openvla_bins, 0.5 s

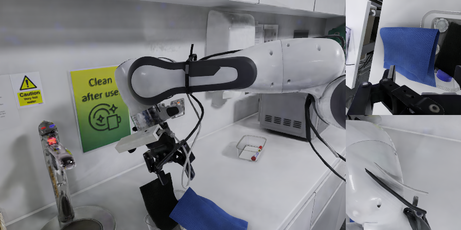R 16 180 636, 41 91 7, -76 31 57, 88. Camera 516, -4 -95 -30

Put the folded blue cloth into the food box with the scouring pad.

136 153 126 124 121 121 255
